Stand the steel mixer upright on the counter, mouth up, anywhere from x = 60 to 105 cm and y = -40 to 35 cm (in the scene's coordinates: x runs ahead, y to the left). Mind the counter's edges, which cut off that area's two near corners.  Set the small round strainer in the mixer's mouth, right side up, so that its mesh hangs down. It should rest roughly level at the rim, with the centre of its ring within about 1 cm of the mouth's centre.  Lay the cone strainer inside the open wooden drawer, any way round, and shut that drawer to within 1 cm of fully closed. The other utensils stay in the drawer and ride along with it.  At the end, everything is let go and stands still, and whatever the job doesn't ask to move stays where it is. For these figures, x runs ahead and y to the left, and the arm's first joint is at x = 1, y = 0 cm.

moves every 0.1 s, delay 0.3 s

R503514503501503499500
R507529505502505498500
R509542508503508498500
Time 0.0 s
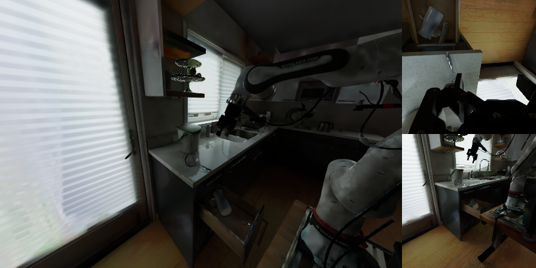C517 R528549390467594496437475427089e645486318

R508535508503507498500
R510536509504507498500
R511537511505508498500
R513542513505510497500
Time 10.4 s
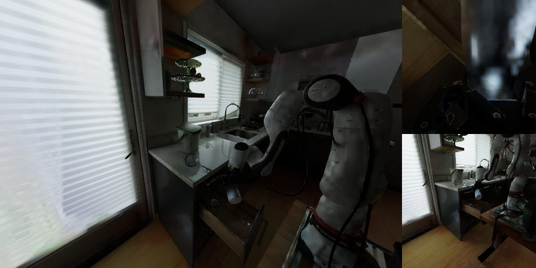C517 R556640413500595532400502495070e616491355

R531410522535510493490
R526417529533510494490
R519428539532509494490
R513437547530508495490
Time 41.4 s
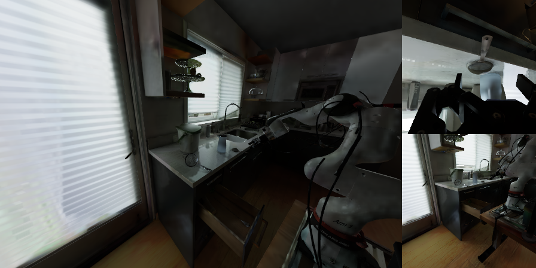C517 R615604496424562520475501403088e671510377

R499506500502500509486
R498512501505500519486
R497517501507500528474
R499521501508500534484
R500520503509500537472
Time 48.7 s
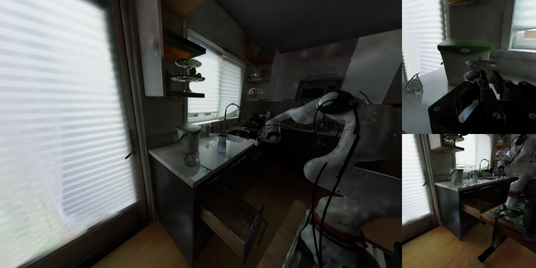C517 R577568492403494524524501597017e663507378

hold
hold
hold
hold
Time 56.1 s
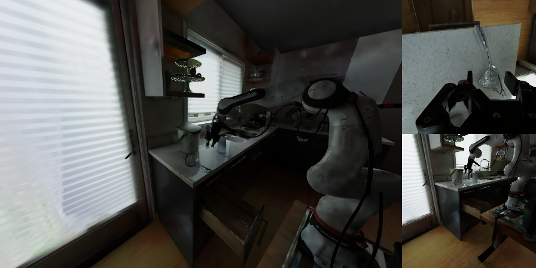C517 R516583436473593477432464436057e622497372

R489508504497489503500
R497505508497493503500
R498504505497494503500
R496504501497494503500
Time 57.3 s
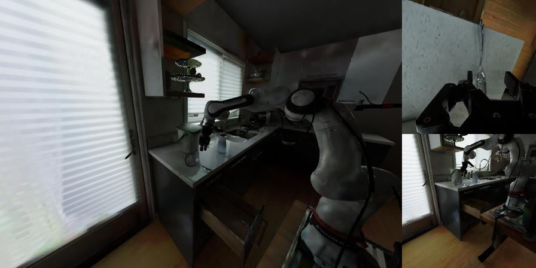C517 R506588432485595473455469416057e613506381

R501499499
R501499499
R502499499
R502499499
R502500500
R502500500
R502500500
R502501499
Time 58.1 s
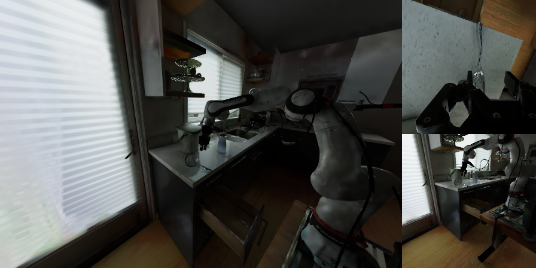C517 R506587432484595473455469416057e613506381

R502501499
R502501499
R502501500
R502501500
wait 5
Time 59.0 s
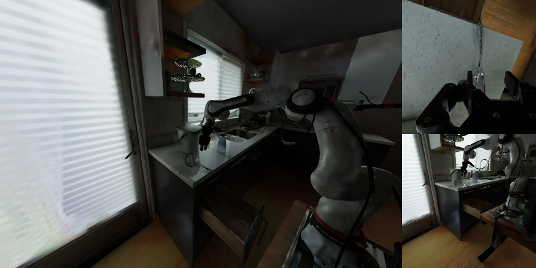C517 R506588431485595474455470416057e614505380

R495514498500502500488
R492529495499503499488
R490535495499504499490
R488544494500503500500
R486549494
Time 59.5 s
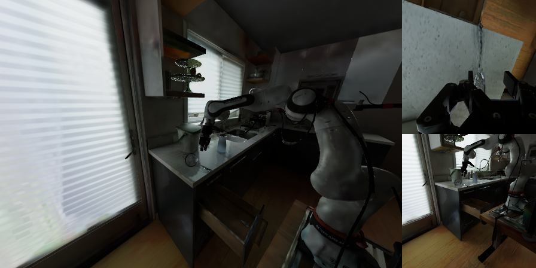C517 R506589431485595473454469417050e614505381

R486546495
R487544496
R487541497
R488535499
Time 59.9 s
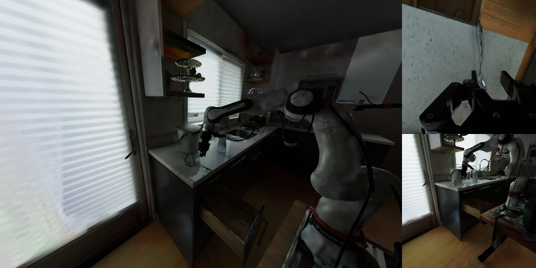C517 R505599427484595472452468418045e613507382

R489530500
R490523502
R491518503
R492513504
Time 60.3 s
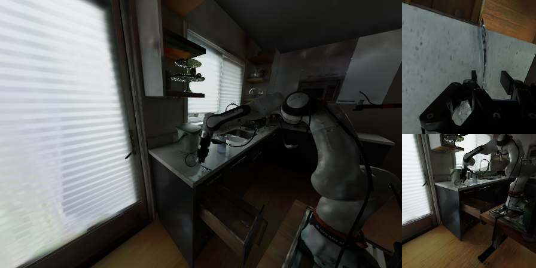C517 R503609424484595471452467418045e612509384

R492511505
R493509506
R493509506
R493509506
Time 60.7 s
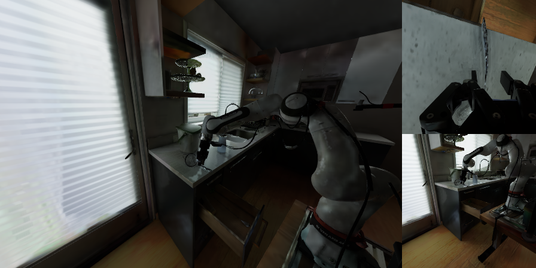C517 R503612424484594471452467419045e611510385

R493509505
R493508504502500499460
R494505503501500499460
R495501503500500500460
R497499503499500500467
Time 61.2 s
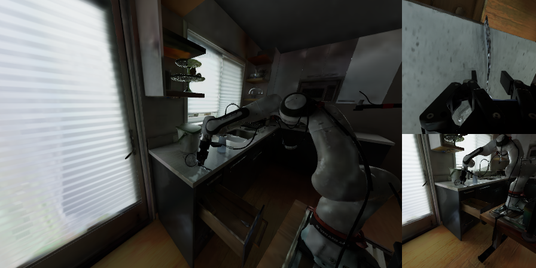C517 R503614424485595473452469418044e611510385

R499498503499500500476
R501499501499500500486
R502499499499500499494
R503500498499500499495
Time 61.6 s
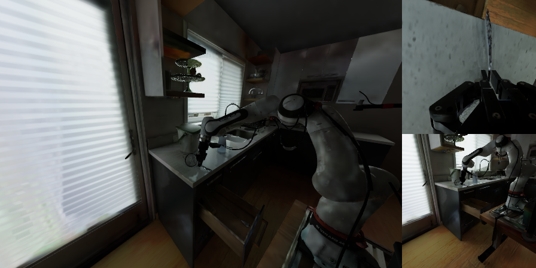C517 R501615425484595474452470418010e609512386

R503500497499500499495
R503500497
R503500497
R502500497
R502500498
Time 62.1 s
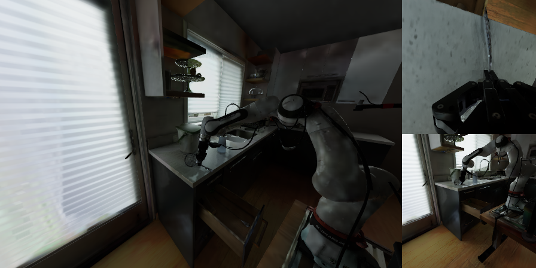C517 R500614426484595474451469418005e609512386

R502496497
R503493496
R504486495
R505479494
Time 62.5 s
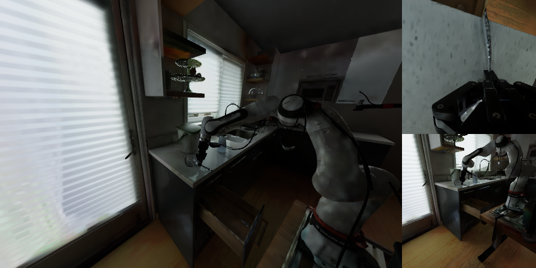C517 R501614425485595473451469418005e609512386

R507469492e507479481
R509461490e510474476
R519458484501499501495
R530460479502498501495
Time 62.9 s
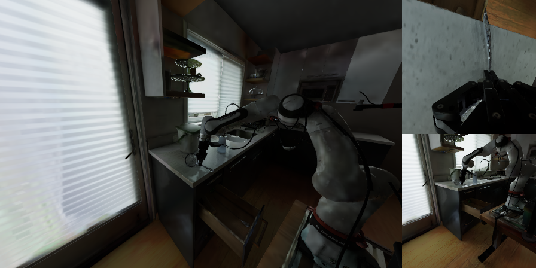C517 R502613424486595473451469418005e610511385

R540472473502496501495
R548485470503496501495
R552495468503495501495
R542500475504496501495
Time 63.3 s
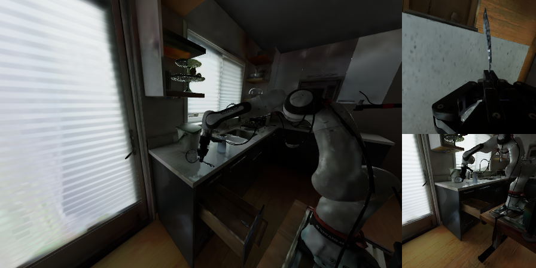C517 R504603421485595472450468419005e612505379

R540503477505497501495
R540504477506497502495
R542504475506496502495
R537503483506497502495
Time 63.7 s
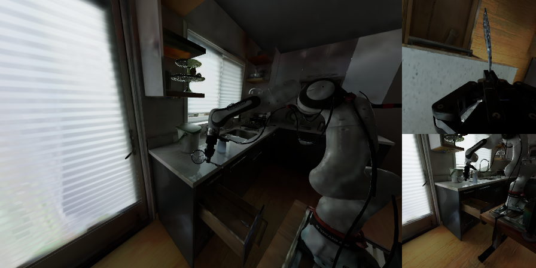C517 R516600412488595470453468418005e618496369

R539504483507497501495
R540505482508497502495
R544505479508497502495
R539505485508497501495
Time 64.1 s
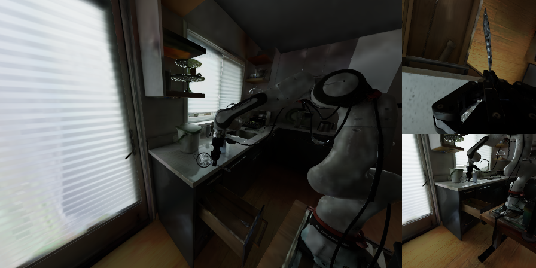C517 R525601404488594468455467417005e619490356

R542505486509497500495e492496426
R545504484508497500495
R547503480506497500495
R539502483506497500495
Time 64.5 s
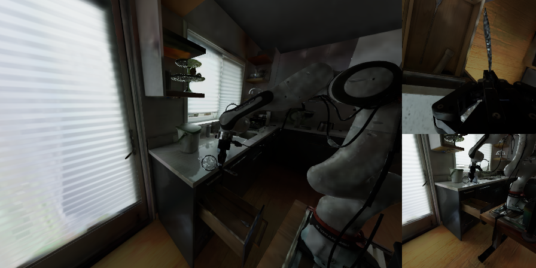C517 R534602396488594469457467416005e617487339

R538504482506497501495
R539508480506496501495
R539510479505496501495
R536521483505497501495
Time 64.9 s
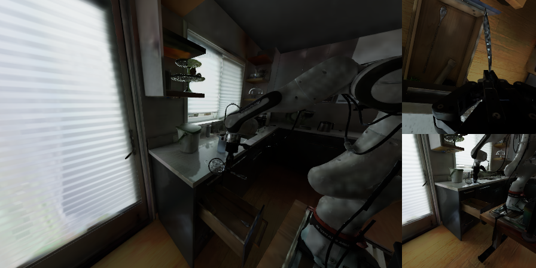C517 R544603391490595471459469414005e617487324

R531531486504497502495
R523532492504498502495
R515539499505498503495
R508544504505499503495
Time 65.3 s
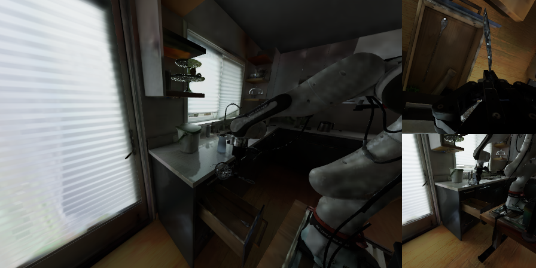C517 R554607384491596472460471413005e617488314

R502551506504498503495e497493543
R500542506503498502495e498494542
R498544506501498503495
R498547507502498502495
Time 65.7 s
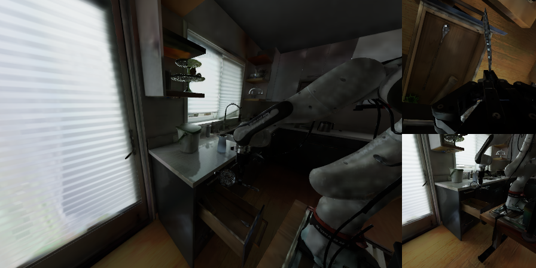C517 R559617381492596474461472412005e617488314

R499552507502498502495
R499544506
R498545506
R497546507
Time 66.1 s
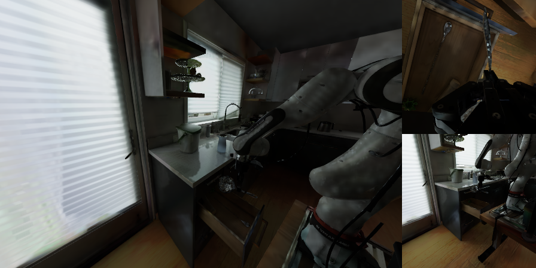C517 R559628381491596474462473412005e617487326

R496551507
R495542504500502503495
R494544503500502503495
R493547503500502503495
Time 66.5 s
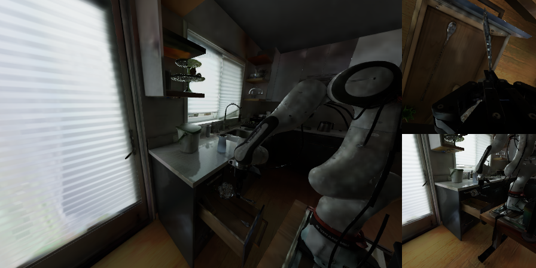C517 R559640382493597475463474411005e617488345

R492550503501501503495
R490541502501501503495
R490542503501501503495
R491544505501501503495
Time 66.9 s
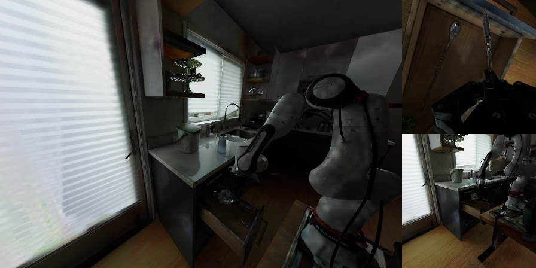C517 R560653382493596474463474411005e618494364

R491546506502501503495
R492540505502501503495
R492537505502500502495
R492532505502500502495
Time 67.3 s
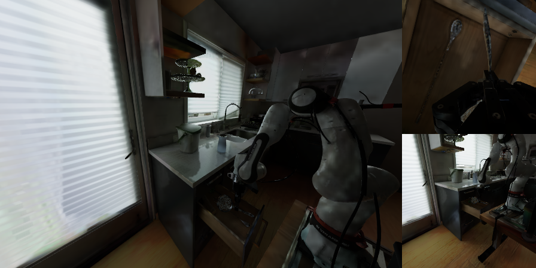C517 R560665382492596473462472412005e614502376

R492527507503500502495
R493523506503501503495
R494519506503501503495
R495516506503500503495
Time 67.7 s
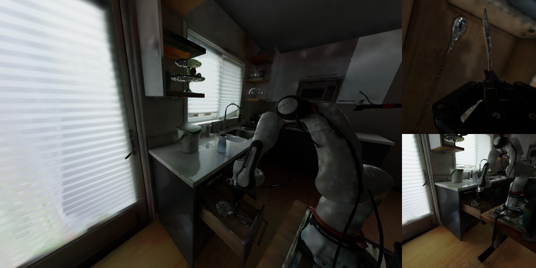C517 R559676382492596472462472412005e608511384

R495514506503500502495
R495512506503500502495
R494511505503500502495
R495511505503499503495
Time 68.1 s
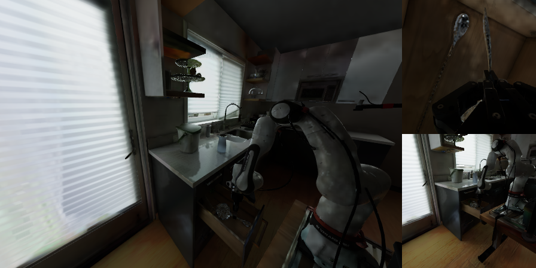C517 R559681382492596472462471412005e605516387

R495508505504500503495
R496506505504500503495
R496503505503499502495
R496501505503499502495
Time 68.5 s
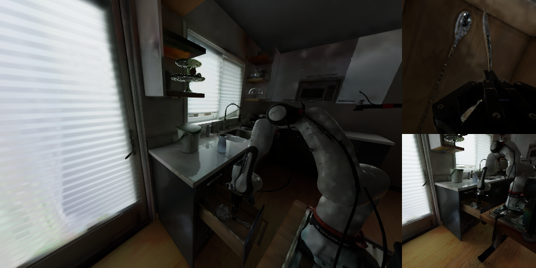C517 R559684382492596472462471412005e604518389

R496500505503499502495
R497500505503499502495
R498500504503499502495
R499500502
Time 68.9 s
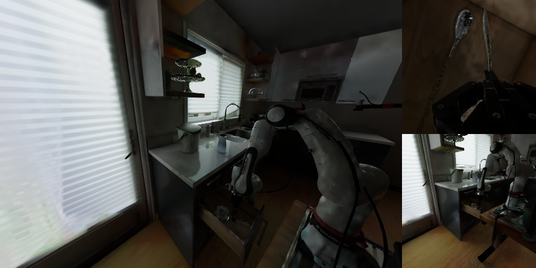C517 R558685382492596473462472412005e603520390

hold
hold
R502499498
R502499499
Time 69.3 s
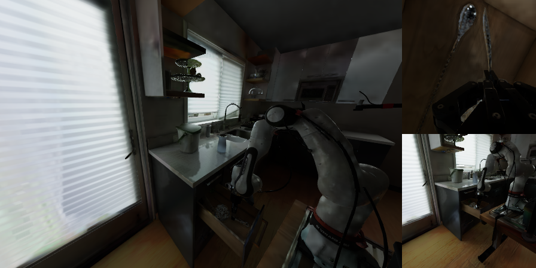C517 R557686384490596475463473411005e603520390

hold
hold
hold
hold
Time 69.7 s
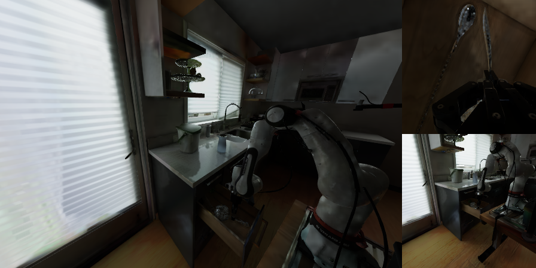C517 R557686383490596475463473411005e603520390

R501503500
R501508500
R500511500
R499513500
R498513500
R497512501
R496509502
